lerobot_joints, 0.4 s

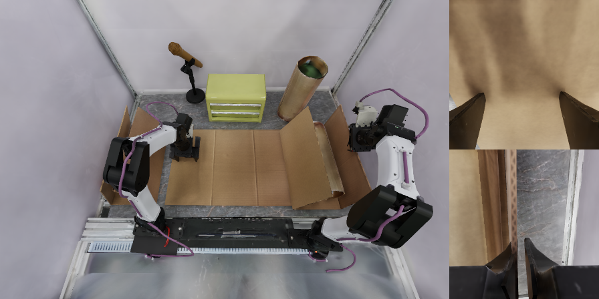R joints -24 85 75 -48 -11 -25, 329 -429 169, 55 -3 -83, 6 -100 7, 9. L joints -12 102 63 -40 -2 -13, 310 241 17, 19 0 -98, 3 -100 1, 80. Camera -98 6 853, 49 7 -87, 8 -100 -3
{"right_j1.pos": -24.5, "right_j2.pos": 85.4, "right_j3.pos": 75.0, "right_j4.pos": -47.8, "right_j5.pos": -11.1, "right_j6.pos": -25.3, "right_grip.pos": 10, "left_j1.pos": -11.7, "left_j2.pos": 102.3, "left_j3.pos": 63.2, "left_j4.pos": -40.1, "left_j5.pos": -2.5, "left_j6.pos": -13.0, "left_grip.pos": 94}

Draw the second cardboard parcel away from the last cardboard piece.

{"right_j1.pos": -24.2, "right_j2.pos": 85.4, "right_j3.pos": 74.9, "right_j4.pos": -47.6, "right_j5.pos": -10.4, "right_j6.pos": -25.2, "right_grip.pos": 0, "left_j1.pos": -11.6, "left_j2.pos": 103.1, "left_j3.pos": 62.8, "left_j4.pos": -40.0, "left_j5.pos": -2.4, "left_j6.pos": -13.4, "left_grip.pos": 95}
